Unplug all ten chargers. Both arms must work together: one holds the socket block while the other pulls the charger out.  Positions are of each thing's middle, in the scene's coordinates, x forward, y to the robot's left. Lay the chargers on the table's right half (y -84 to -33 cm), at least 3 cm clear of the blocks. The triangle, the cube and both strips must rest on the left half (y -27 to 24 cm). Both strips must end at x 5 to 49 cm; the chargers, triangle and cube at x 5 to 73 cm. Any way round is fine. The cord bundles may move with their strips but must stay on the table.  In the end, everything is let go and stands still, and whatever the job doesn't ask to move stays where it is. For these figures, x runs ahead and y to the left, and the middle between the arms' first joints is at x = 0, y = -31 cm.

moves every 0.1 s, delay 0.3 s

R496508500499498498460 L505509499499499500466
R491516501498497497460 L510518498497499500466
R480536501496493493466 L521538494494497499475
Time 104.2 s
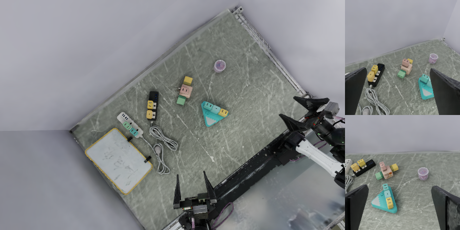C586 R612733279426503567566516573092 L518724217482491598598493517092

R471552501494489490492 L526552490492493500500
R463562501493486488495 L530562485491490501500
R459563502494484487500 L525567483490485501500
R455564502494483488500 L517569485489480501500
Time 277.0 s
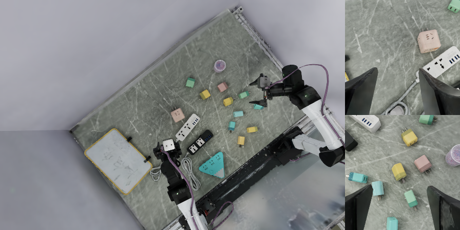C586 R590781298414551500501502600080 L494783244476549584596500528060

hold
hold
hold
hold
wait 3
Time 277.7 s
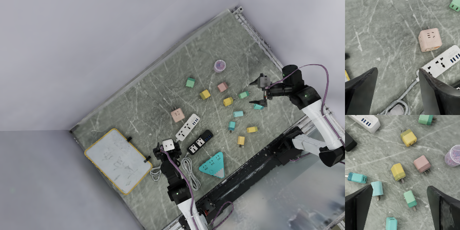C586 R590781299414551500501501600080 L493784243475550583596500529060

hold
hold
hold
hold
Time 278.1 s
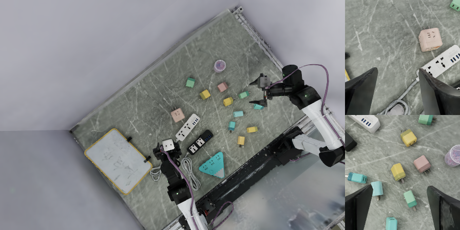C586 R590781299414551500501501600080 L493784243475550583596500529060

done
